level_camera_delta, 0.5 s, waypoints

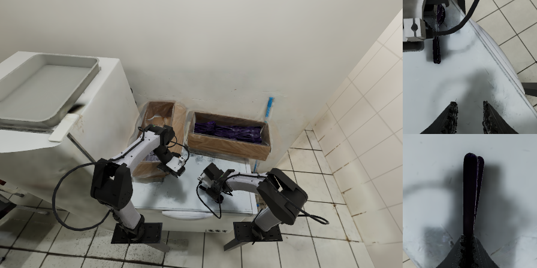R 76 887 307, -22 97 12, 57 3 82, 6. L -90 729 332, 43 84 -33, -61 0 -79, 23. Camera 940, 2 79 62, 100 -3 0

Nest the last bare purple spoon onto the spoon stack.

R500510501501500501494 L500499499500500500501
